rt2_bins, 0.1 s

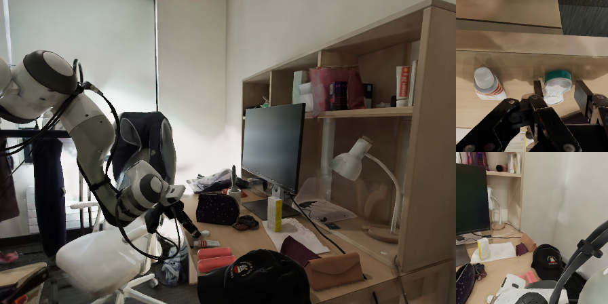R 595 268 20, 61 -10 -79, 15 99 -1, 41. Camera 243 -501 432, 54 83 -12, 84 -54 1

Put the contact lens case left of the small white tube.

0 128 128 137 128 128 128 138
